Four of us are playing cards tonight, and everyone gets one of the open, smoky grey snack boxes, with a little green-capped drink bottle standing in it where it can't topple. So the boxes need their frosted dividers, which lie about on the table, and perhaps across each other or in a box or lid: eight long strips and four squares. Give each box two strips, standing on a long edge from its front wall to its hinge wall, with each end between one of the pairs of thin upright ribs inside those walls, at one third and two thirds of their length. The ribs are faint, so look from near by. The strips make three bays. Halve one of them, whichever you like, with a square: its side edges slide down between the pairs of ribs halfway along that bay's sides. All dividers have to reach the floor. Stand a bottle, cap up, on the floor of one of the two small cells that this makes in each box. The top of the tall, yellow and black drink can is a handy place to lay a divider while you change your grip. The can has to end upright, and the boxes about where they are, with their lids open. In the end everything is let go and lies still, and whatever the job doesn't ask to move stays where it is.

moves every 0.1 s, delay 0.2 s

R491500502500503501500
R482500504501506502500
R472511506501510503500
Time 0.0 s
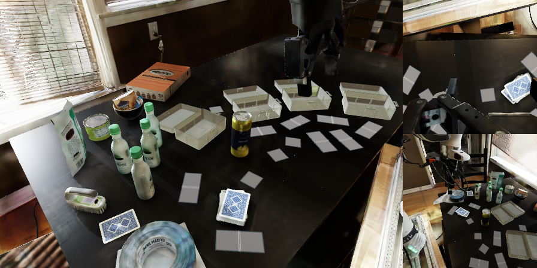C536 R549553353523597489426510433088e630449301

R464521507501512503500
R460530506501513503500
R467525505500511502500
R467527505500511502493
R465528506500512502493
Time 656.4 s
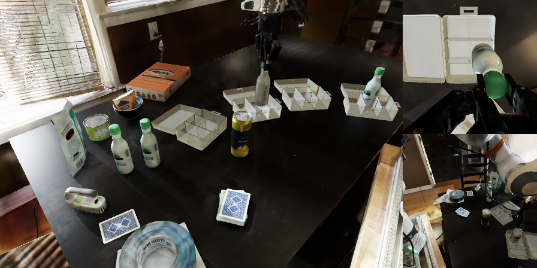C536 R547584454500600499527499404028e594459363

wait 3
R500501501
R500504501
R500506501
R500509501
R500510501
R500511501
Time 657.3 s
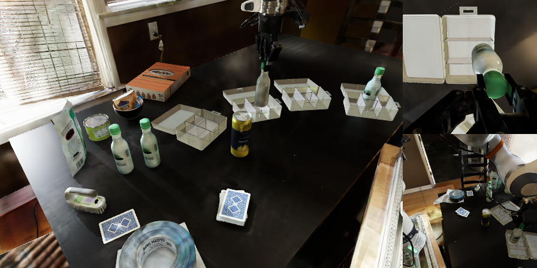C536 R547585454500600499527500404028e594459363

R500508501
R500505501
R501503501
hold
hold
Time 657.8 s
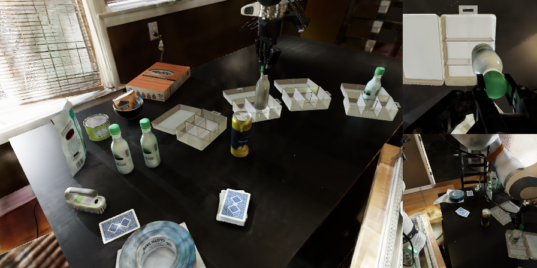C536 R547588454499600499526499404028e593460364

hold
R501504500
R501506500
R502509500
R502511500
R502511500
R502511500
R501511500
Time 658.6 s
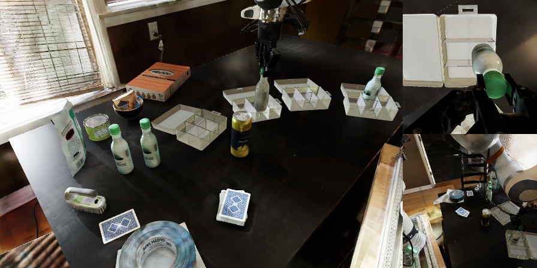C536 R547591454499600499526499403028e593461365

R501511501
R501511501
R501511501
R501507500
R501507500
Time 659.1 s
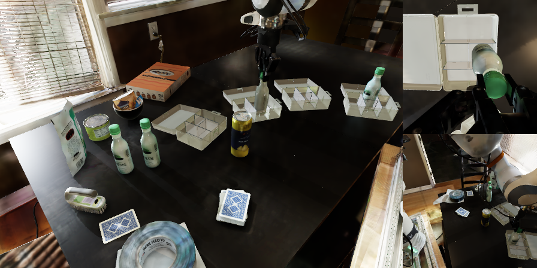C536 R547595454499600499526499403028e592462367

R501507501
R502506501
R502507501
R502508500
R501507500
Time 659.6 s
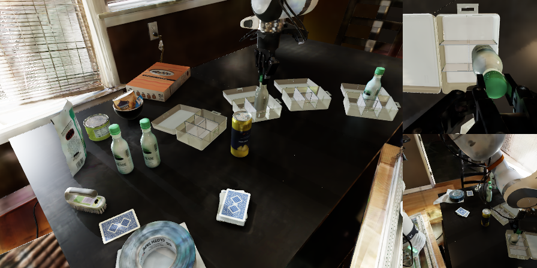C536 R547597454499600499526499403028e592463369

R501504500
R501502500
hold
hold
hold
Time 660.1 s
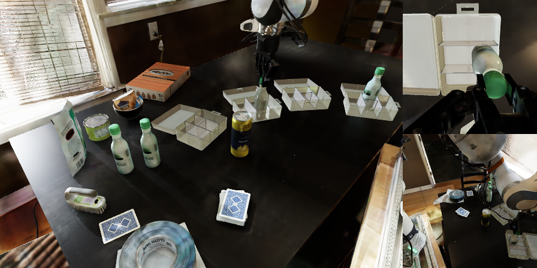C536 R547599454499600499526499403028e592464370

hold
hold
R500501500
R500503500
R500502500
R500502500
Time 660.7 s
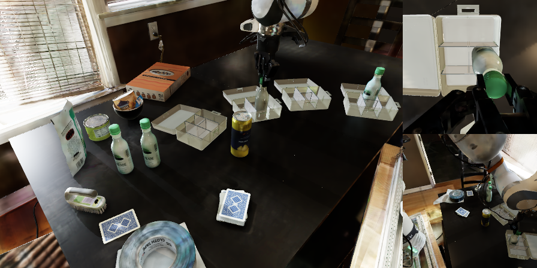C536 R547599454500600500526500404028e592464370

R500502500
R500502500
R500502500
R500502500
R500502500
R500502500
R500502500
R500502500
R500502500
R500502500
R500502500
R500502500500500500528
R500502500500500500528
R500502500500500500528
R501501499500500500520
R500498500500500500511
R500495500
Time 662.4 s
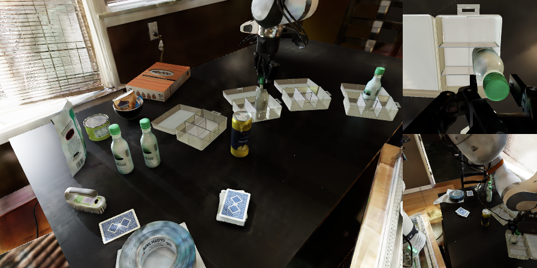C536 R547601454500600500526500404049e592465370

R500495500
R500495500
R500495500
R500495500
R500496499
R500498498
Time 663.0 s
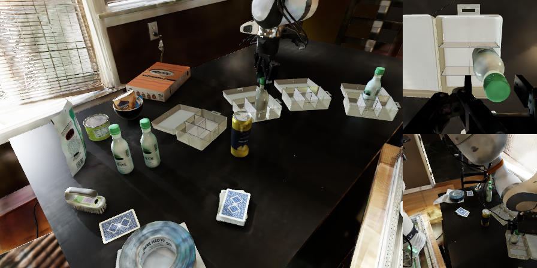C536 R547601454500600500526500403056e592465370

R501500498
R501498497
R501495497
R501483497
R501471497
R493465491499498499500
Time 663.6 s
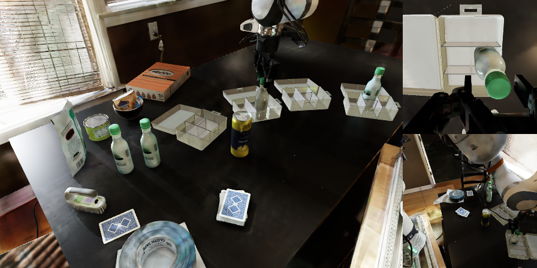C536 R547599455500600501526501404056e592464369

R484462485499496500500
R471472477498494500500
R463484471498493500500
R459494468497493500500
R470500474497495500500
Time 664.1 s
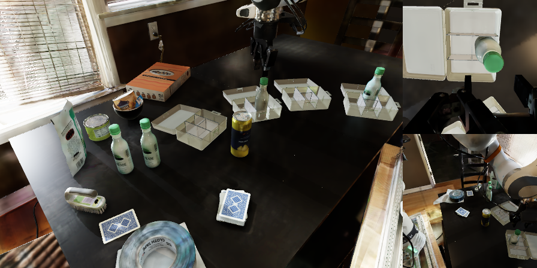C536 R542588453500600502530502405056e592460364

R472502475498495499500
R472502476498495499500
R466501474498494499500
R473501478498495499500
R471501478498495499500
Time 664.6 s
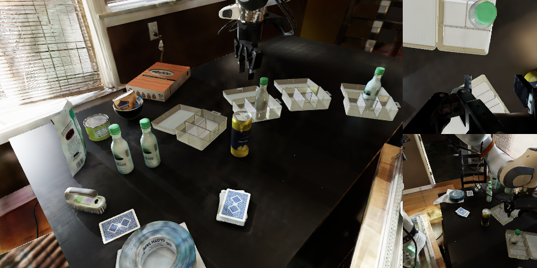C536 R528587444499600501537501407056e589459361

R469501478499494499500
R464501477499494499500
R471501481499495499500
R468502482498495499500
R466502482498494499500
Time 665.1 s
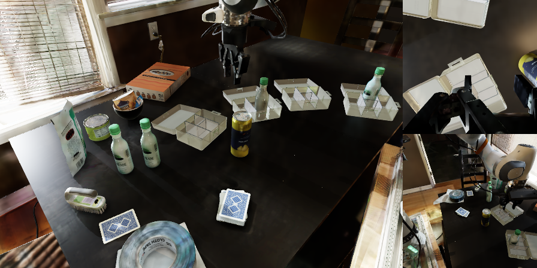C536 R516587435499600501544502410056e586459360

R461502481498494499500
R467503486498495499500
R465504485498495499500
R463505485498495499500
R458505482498494499500
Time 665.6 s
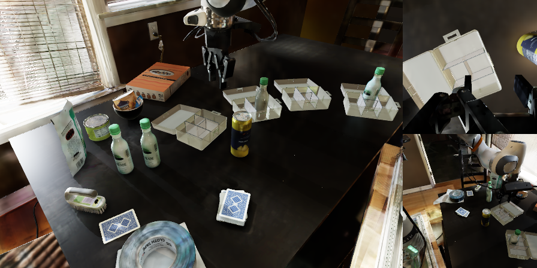C536 R505586427499600502551502414056e582460358

R465505486498495499500
R463505485498495499500
R462504485498494499500
R458504482498494499500
R465504486497495499500
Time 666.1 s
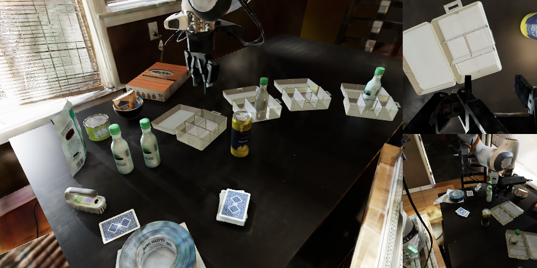C536 R493586419499600502557502418056e578462358

R463505485497495499500
R461505485498495499500
R457505482498494499500
R464506486498495499500
R462506484498495499500
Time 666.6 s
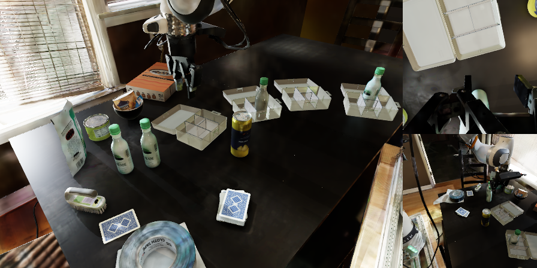C536 R480586412499600502563502422056e573465358

R461505485498495499500
R456505482498494499500
R464505486498495499500
R462506485498495499500
R460506484498495498500
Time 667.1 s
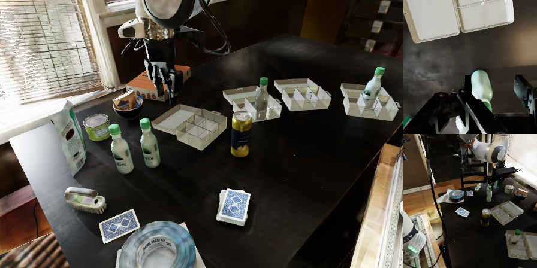C536 R468585404499600502569502427056e567469358

R456505482498494498500
R463506486497496499500
R461506485497495499500
R460506485497495499500
R458506484498494499500
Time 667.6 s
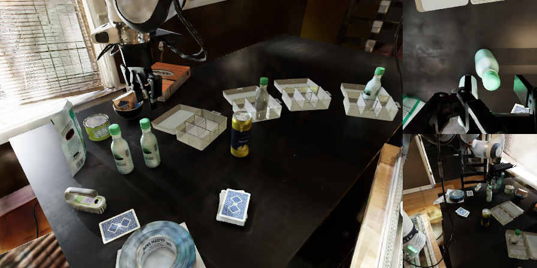C536 R455585397499600502574502433056e560474358

R463506486498495499500
R466509487498495499500
R471510490498496499500
R475510493498497499500
R478510495497497499500
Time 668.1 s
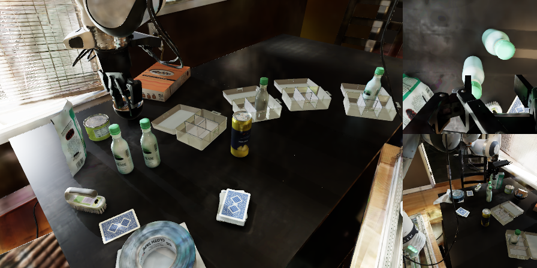C536 R444585390499600502578502438056e553480357

R481509496497497499500
R483508497497497499500
R485508497498497499500
R486508497498497499500
R487508496498497499500
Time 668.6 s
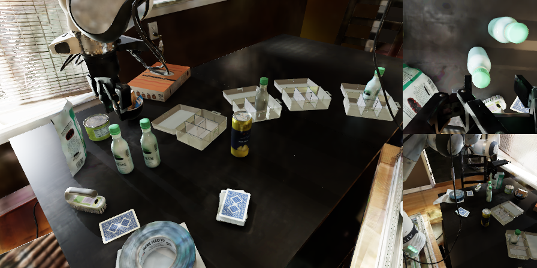C536 R438587387500600502579502439056e549485356

R488507497497497499500
R491507498497497499500
R493506500498497499500
R495506501498497499500
R496506501498498499500
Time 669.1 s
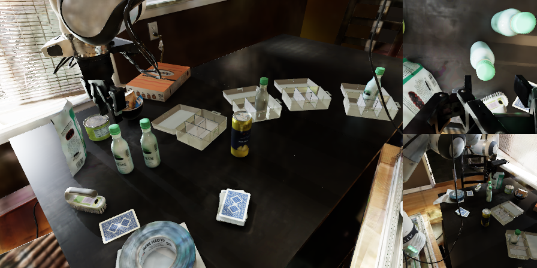C536 R435587385500600502580502440056e547488355

R497506501497498499500
R497506501497498499500
R496505501498498500500
R497504500
R498501500
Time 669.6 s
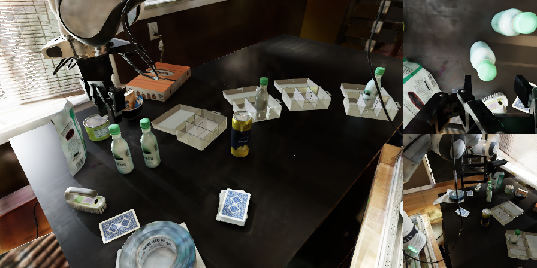C536 R434588386500600502581501441056e546490356

hold
R501498500
R501498500
R502499500
R502499500
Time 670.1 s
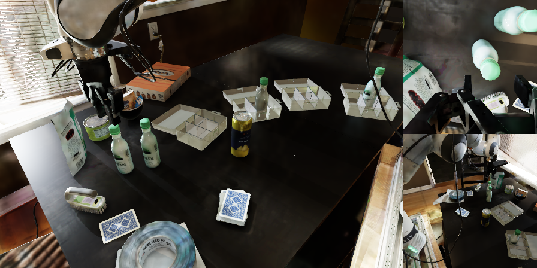C536 R433589386500600500582500442056e545492356

R502500500
R502500499
R502500499
R502500499
R503509499
R503516499
R503521500
R501519501
R499517502
R497515503
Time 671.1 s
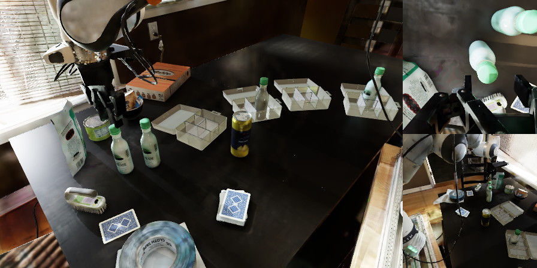C536 R435592385502600499582498442056e545492357

R496514504
R495514504
R495514504
R495514504
R495513504
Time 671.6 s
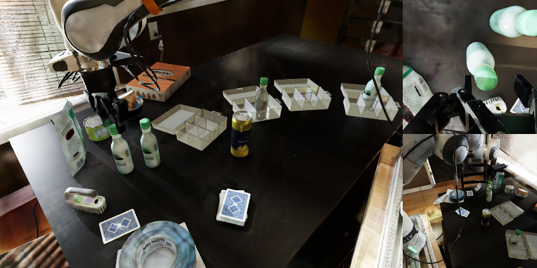C536 R435596385502600499582497442056e545494357

R495511505502501502500
R496508505502501502500
R495505505502501503500
R495504506502501503500
R494504505502501503500
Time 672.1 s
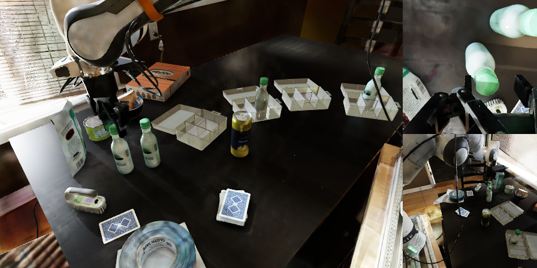C536 R436599384503600498582497442056e544495357

R495504505502500503500
R496504504
R498503503
R500502501
hold
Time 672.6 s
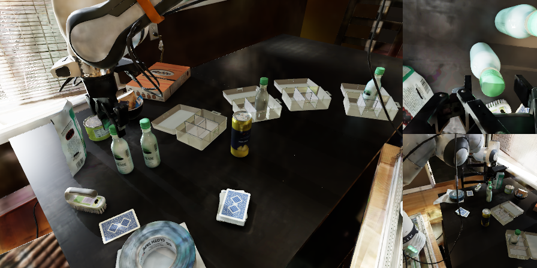C536 R434599386500600499582499442056e544495358

hold
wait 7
R501498500
hold
hold
hold
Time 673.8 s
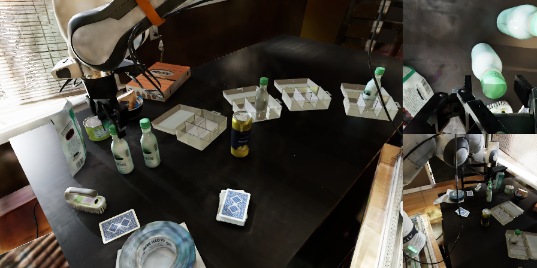C536 R434600386500600500582500443056e544495358

hold
hold
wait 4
R500500500500501499460
R500500500500501499460
R500500500500500499460
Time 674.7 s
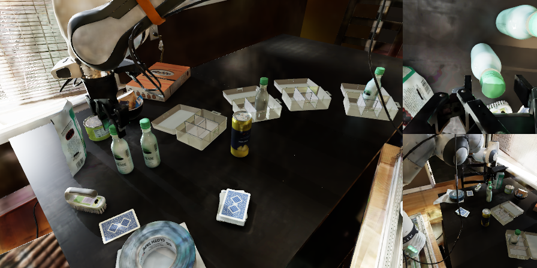C536 R434600386500600500582500442054e544495357

R500500500500500500460
R500500500500500500467
R500500500500500500472
R500500500500500500472
R500500500500500500472
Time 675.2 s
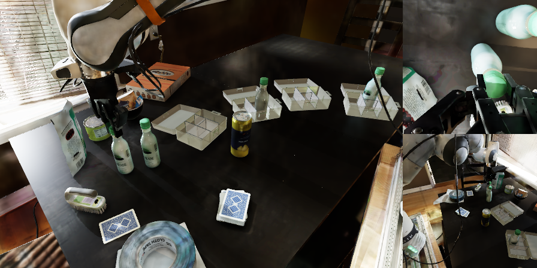C536 R434600386500600500581500442028e545495357

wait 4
R500494500
R500488500
R500469500
R500450500
R500430499
R500417497
R502412497
R503412497496500500490
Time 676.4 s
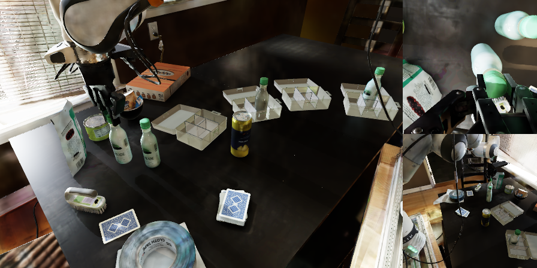C536 R434588387500600503581501442028e546490356

R516421504495500500490
R527429511495499501490
R536449518495498501490
R542466520495497501490
R546480518495497500490
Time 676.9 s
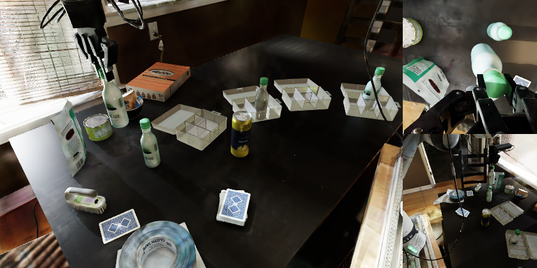C536 R438558390501600505580502440028e552479353

R537489509495497500490
R536494508495497501490
R536496508495497502490
R538497512496497503490
R530496510497497504490
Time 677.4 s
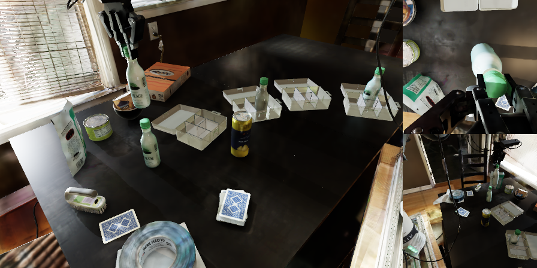C536 R453551400503600503580499440028e562470355

R531498511497497504490
R532500511497497504490
R535502514497497504490
R528502511497497505490
R528505512498497505490
